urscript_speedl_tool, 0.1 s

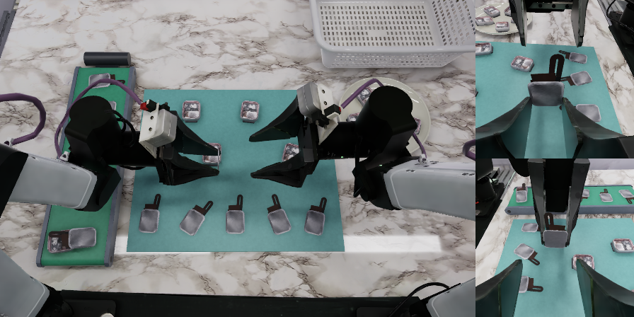R 38 555 249, -100 1 -4, -4 2 100, 60. L -37 591 253, 100 4 -1, -1 -7 -100, 34. Camera 704, 1 92 40, 100 -1 0

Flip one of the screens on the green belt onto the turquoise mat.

speedl(in_tool([0.005, 0.002, 0.031, 0.00, 0.00, 0.00]), a=5) # right
rq_move(82) # right
speedl(in_tool([-0.001, 0.005, 0.031, 0.00, 0.00, 0.00]), a=5) # left
rq_move(188) # left
